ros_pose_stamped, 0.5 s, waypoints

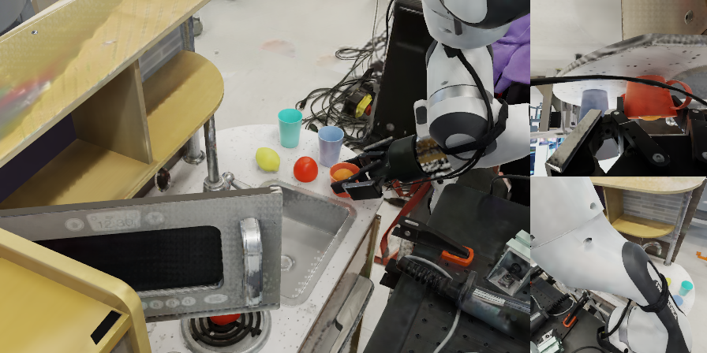R 540 -317 29, 81 13 -58, -15 99 0, 57. Camera 212 517 816, 38 -65 -66, -86 -51 0
pose: {position: {x: 0.5399, y: -0.3171, z: 0.0292}, orientation: {x: -0.067, y: 0.886, z: 0.037, w: 0.457}}
gripper: {position: 0.0573}

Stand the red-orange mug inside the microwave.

pose: {position: {x: 0.5403, y: -0.2745, z: 0.2360}, orientation: {x: -0.108, y: 0.881, z: 0.059, w: 0.456}}
gripper: {position: 0.0172}
